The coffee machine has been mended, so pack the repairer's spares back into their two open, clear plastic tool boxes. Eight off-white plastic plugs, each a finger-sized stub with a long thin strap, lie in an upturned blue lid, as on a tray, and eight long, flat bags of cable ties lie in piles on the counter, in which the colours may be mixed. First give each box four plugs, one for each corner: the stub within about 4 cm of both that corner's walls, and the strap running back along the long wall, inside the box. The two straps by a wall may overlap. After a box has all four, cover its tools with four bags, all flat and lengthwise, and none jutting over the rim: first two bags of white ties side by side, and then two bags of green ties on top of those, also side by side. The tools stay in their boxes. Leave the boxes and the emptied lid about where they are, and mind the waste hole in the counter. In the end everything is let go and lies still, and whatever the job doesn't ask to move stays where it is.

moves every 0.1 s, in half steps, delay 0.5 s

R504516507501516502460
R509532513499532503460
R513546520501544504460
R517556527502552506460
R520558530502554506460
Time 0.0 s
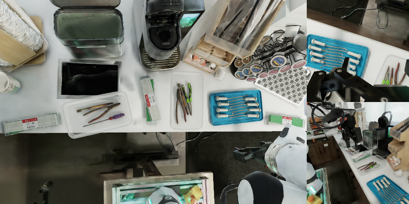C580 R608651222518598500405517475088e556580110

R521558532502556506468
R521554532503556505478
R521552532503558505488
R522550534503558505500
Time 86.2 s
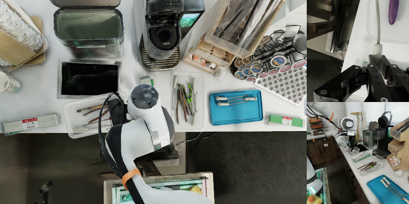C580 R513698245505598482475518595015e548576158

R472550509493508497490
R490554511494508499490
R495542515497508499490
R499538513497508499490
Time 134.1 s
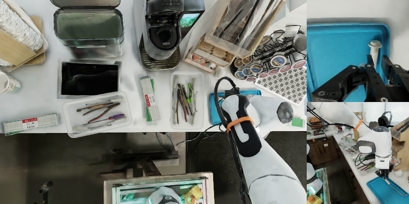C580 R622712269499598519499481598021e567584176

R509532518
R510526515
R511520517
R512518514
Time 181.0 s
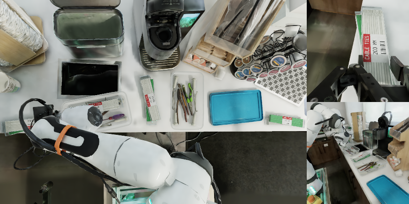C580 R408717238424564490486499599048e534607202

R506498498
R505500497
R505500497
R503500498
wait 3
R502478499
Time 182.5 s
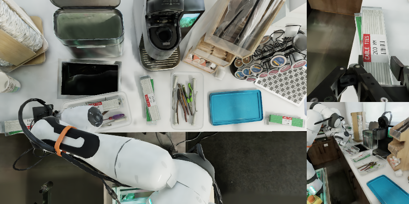C580 R408713239424564491486498599048e535603199

R588490500492496495490
R593496499493496497490
R597494502494494499490
R598492500494494499490
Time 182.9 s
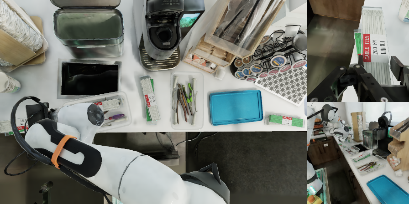C580 R412698240423563490485498599048e537595192

R597490502496494501490
R597488502497494499490
R597488502497494499490
R595488503497494499490
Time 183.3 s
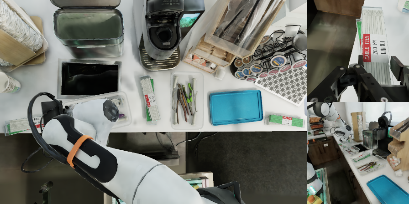C580 R425697241425565487484500599048e543589186

R596490504497494499490
R596490504497494499490
R599490505497494499490
R599490505497494499490
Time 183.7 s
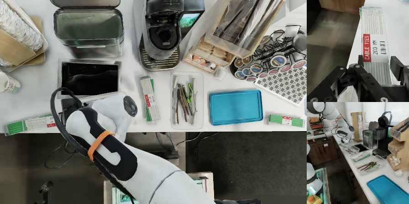C580 R439697243425564485482502598048e547585181

R599492505497492499490
R599492505496492498490
R598494503496492498490
R598500503499492498490
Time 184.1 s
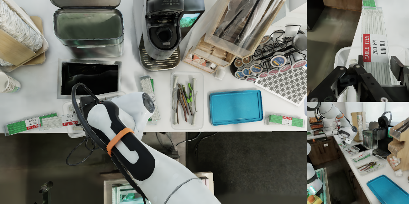C580 R453697244425564483480503598048e550582176

R592508502499494498490
R567508500499494498490
R542522494497494499490
R519534492497494499490
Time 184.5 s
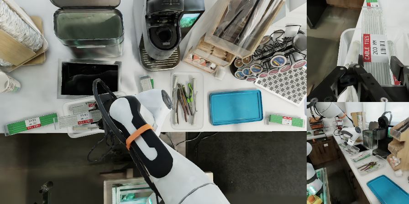C580 R468697246425564482479504598048e552581172

R509540492497494499490
R502544496
R500544500
R497540502
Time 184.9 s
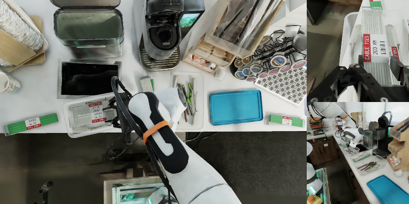C580 R481699247426565482479503598048e554580171

R495536503
R496528505
R495526503
R495526503
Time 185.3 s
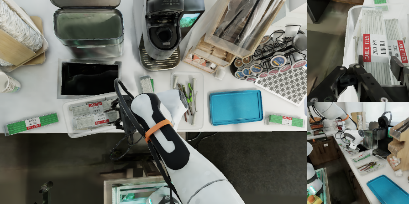C580 R482703245426565481478504598048e555581173

R496528501
R497526502
R496520505
R497516507
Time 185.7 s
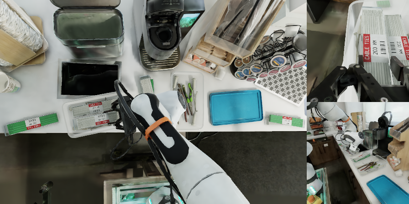C580 R482707245426564480478504597048e556582175

R497512507
R497510507
R497510507
R495508508
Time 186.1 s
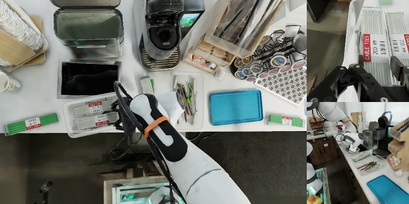C580 R482709244426564480478504597048e556583177

R495506508
R497502509
R497500507
R501498504
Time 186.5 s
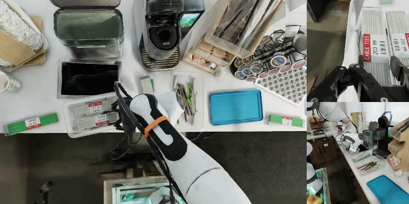C580 R482710244426565480478505597048e556583177

hold
hold
hold
hold
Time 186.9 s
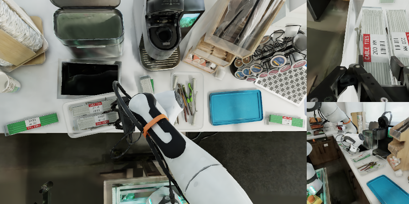C580 R481711244427565479476504597048e557584179

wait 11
R501498497500500500514
R499498496500500500505
R499498496
hold
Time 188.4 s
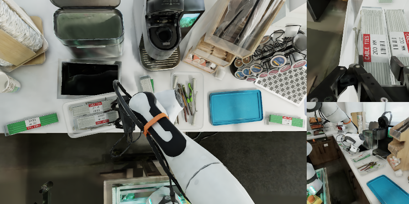C580 R481711245426564479477505597048e557584180

hold
R501502497
hold
hold
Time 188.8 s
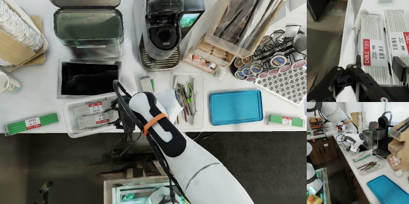C580 R481710245427565479477505597053e557584179

hold
hold
hold
R486462500
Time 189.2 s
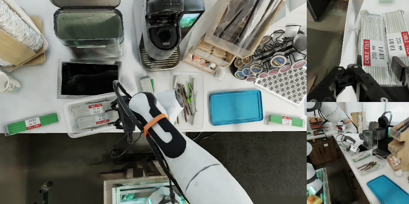C580 R481710245427565479477505597053e557584179

R474424500
R448418498503500498509
R428426499504500495509
R414454496506498494507
R405476497504498495500
R404492503504500495500
R406500509504502495500
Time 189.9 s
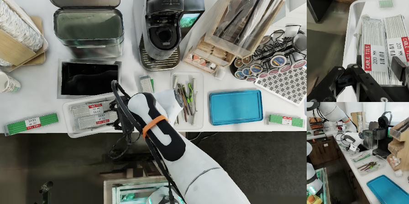C580 R479706244426564478476505597054e555583177

R403504513505502497500
R400508515
R398510516503502498500
R398512516503502498500
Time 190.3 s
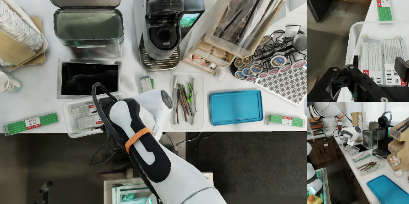C580 R468698242430567478474504596062e550580171

R398514516502500496500
R396514516503500498500
R394514517503500498500
R394516517503500498500
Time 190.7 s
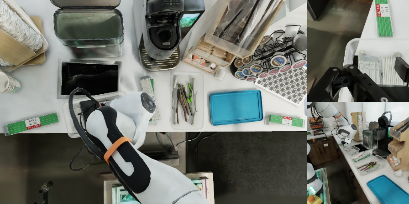C580 R455698240432570480474503597062e547581172

R395518518503500498500
R397522517502500496500
R426524522
R432528523
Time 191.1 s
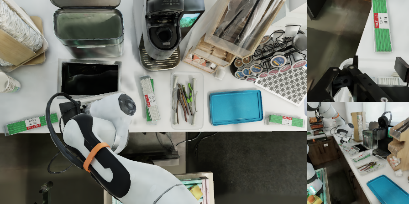C580 R441698239434573481473502596062e544583176

R437532524502502499500
R439534523
R449530521
R457532521
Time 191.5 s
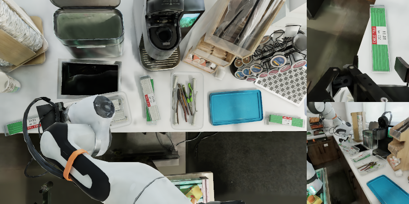C580 R426698237437575481472501596062e539587181

R462532522502502499500
R465534523
R466534522
R468532521503502498500
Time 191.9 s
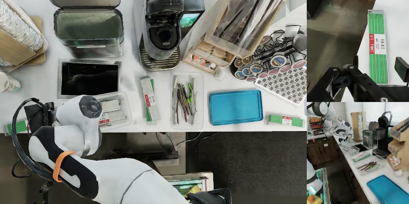C580 R419700237437575481472501596062e535590185

R470532520
R470532520
R472530519
R477528520
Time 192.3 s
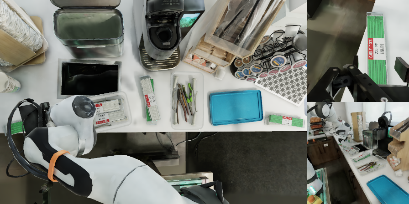C580 R416701237438576481472501596062e533592187

R483526521
R487524520
R490522521
R489518517
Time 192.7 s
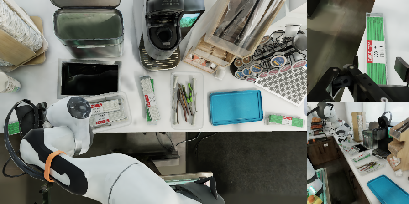C580 R413703237438576482472500596062e531593188

R490512511
R494506506
hold
hold
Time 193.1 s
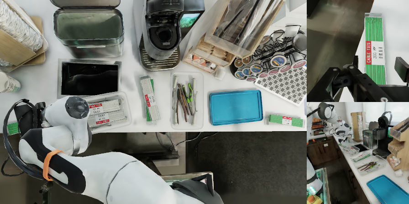C580 R412704238438577482472500596062e530595189

R503496498
R503496498
R502498496
R503498498
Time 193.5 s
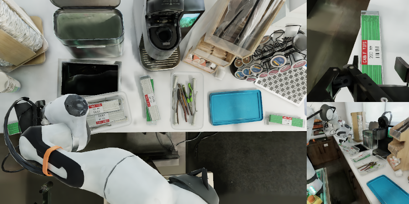C580 R410707240438577483473500596062e529597191

R503498498
R503498498
R503498498
R503498498
R503498498
R503498498
R505498497
R505498497
R504500495
R504500495
R502502496
R503500498
hold
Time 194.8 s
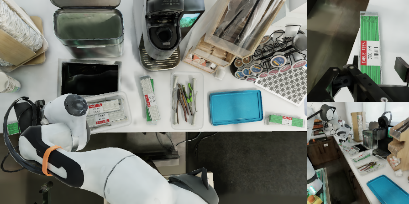C580 R410706240438576483473499596062e529597191

hold
hold
hold
R512520504
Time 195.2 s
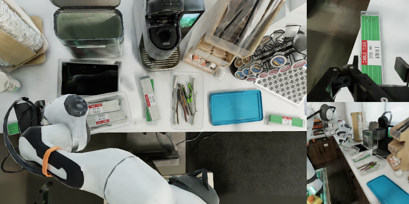C580 R410706240438577483473499596062e529597191

R520534506
R520536506
R512540507
R502542506
R494542506
R490540507
R488536508
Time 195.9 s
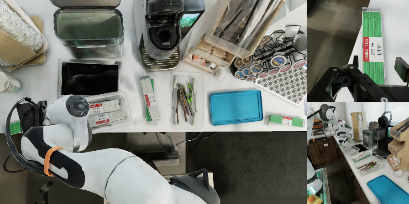C580 R413708239439577483473500596062e529596191

R488532508
R487526509
R487524509502498506500
R487524509502498506500
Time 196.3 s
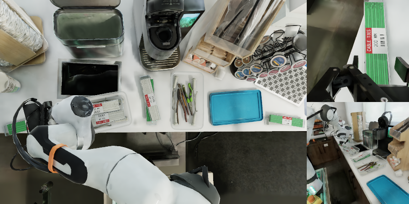C580 R415713239440578483473501596062e530598192

R485522510502498506500
R485518510
R485514510
R483510511502498506500
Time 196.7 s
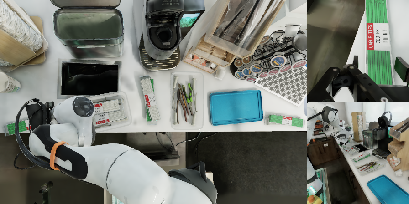C580 R415716239440578483473501596062e529599194

R483510511502498506500
R485508510
R486506507
R489504505
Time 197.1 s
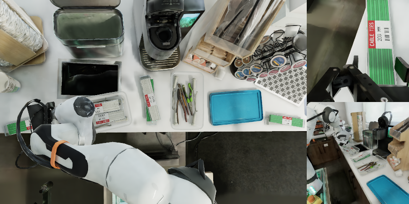C580 R415718239440578482473501596062e529600195

R491500501
R494496499500500500460
R498494497502500499460
R499496496502500499460
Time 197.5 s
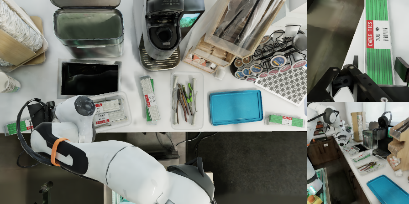C580 R415719240439577482472500596062e529601196

R502496496502502499460
R505498497499502498460
R506498498499502498460
R508498497
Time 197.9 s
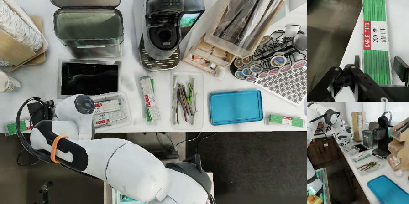C580 R413720241438576482472500596048e528603197

R508498497
R508498497
R508498497
R506498498
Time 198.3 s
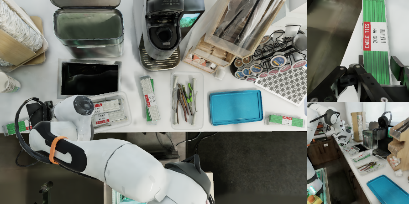C580 R413720241438576483473499596048e528603197

R506498498
R506498498
R504498499
R504498502
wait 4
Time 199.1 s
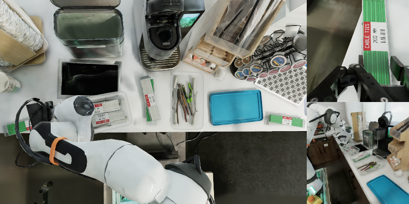C580 R413720240438577483473500596048e528602196

hold
R499482498
R499464498
R499426498
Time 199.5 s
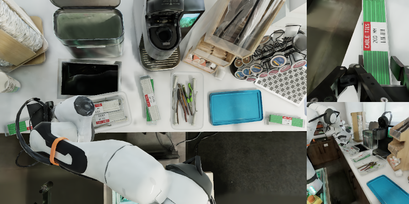C580 R414719240438577483473500596048e528602196

R499394496
R523382495
R547382496496498498490
R576416496
R593448497
R599478495494500499490
R598494493
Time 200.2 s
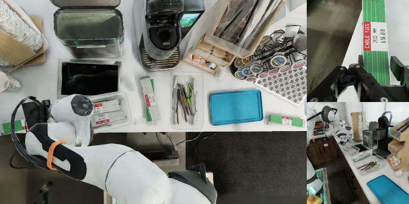C580 R413710242438577484474499597048e530598192

R595500493
R591498493
R589494494499496503490
R588492495
